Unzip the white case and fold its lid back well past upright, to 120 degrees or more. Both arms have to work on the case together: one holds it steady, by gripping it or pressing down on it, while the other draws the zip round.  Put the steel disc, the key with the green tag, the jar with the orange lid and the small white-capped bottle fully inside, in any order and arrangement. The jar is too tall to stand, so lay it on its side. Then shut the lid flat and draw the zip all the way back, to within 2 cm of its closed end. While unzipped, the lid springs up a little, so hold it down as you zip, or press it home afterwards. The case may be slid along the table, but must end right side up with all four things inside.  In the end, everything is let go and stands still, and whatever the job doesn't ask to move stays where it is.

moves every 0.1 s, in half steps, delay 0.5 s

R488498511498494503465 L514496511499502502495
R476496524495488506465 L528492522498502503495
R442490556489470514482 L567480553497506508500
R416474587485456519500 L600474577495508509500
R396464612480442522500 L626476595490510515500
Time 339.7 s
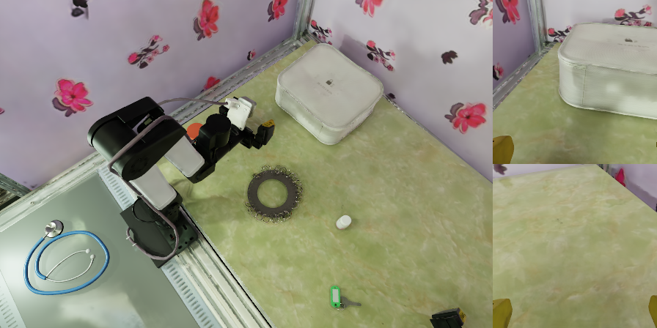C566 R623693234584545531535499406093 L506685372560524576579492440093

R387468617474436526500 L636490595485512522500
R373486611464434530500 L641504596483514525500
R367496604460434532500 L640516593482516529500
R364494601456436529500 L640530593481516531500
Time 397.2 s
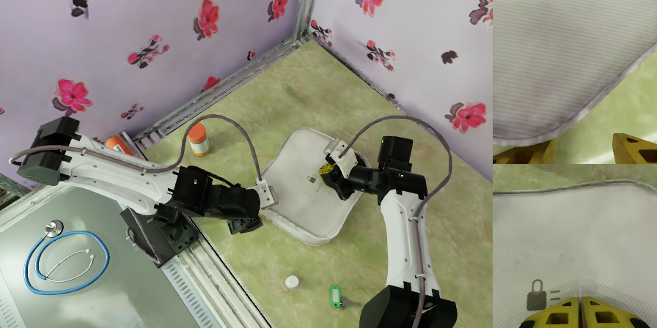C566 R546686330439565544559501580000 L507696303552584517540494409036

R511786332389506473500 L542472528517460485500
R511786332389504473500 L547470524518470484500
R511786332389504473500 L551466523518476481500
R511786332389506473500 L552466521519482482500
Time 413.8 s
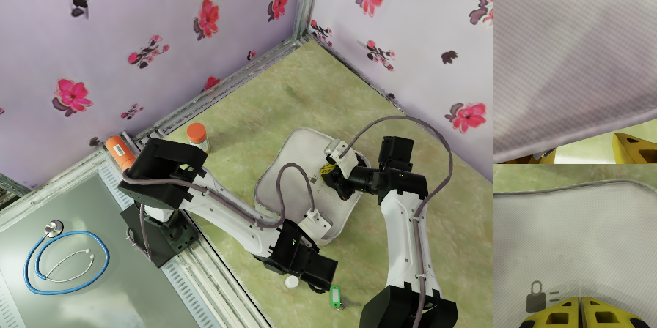C566 R546686330439566544560501580000 L533698287535587535571500429036

R509786334389504473500 L471402536508476486500
R509786334389504473500 L479416537510478485500
R509786334389504473500 L492440529511484486500
R509786334387506475500 L506464525513488487500
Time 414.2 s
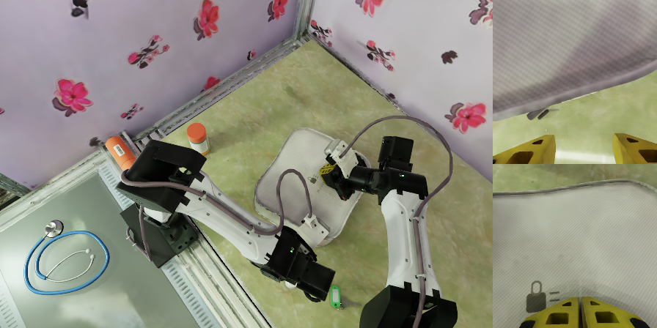C566 R546686330439566544560502580000 L529698283532589534570502429036

R509786334387506475500 L513472523513492487500
R509786334389506473500 L517472521511492486500
R509786334389504473500 L518472519511492486500
R509786334389504473500 L518472519511494486500
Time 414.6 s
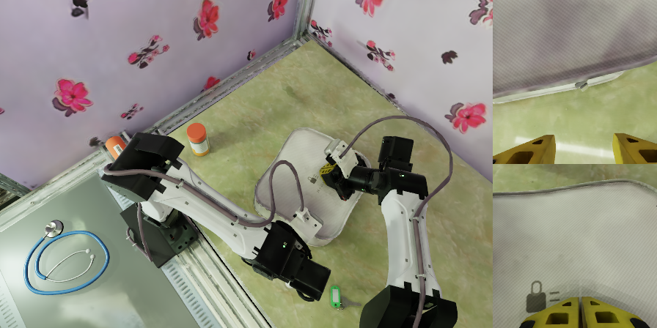C566 R546686330439566544560502580000 L524689285530589535575501434036

R509786334389504473500 L518476519511496486500
R509786334387506475500 L512482517510496490500
R509786334387506475500 L510486513507498491500
R509786334387506475500 L508490509505498494500
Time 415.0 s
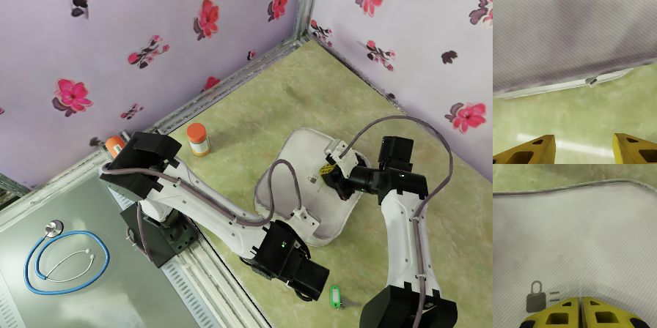C566 R546686330439566544560502580000 L524689285529589535576501435036

R509786334389504473500 L503496505
R509786334389504473500
R509786334389504473500
R509786334387506475500
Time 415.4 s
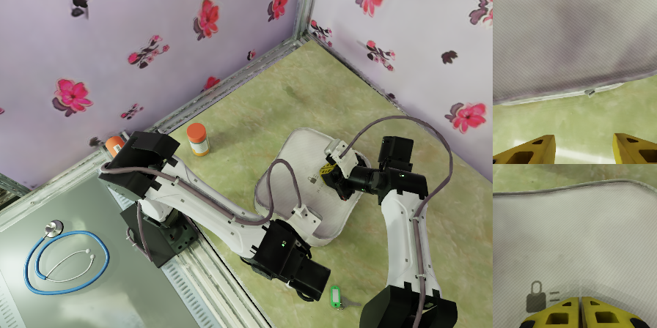C566 R546686330439566544560502580000 L525686287532586539577500437036

R509786334387506475500
R506770344395506475540 L501484498497500500524
R505752356402504479540 L501466498499500502524
R505706394424504480536 L494420511489496504513
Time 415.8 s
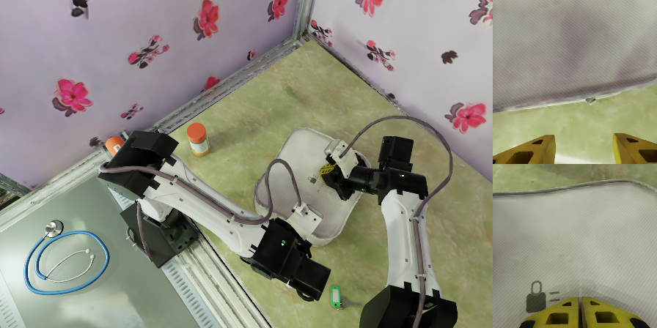C566 R546686330439566544560502580000 L526685288533585541578500437036

R511664435447506483512 L484382526479494507500
R506618467466506488506 L462386557453484511500
R501566498485504493500 L443412578432480518500
R500516510497502498500 L429460579418482514500
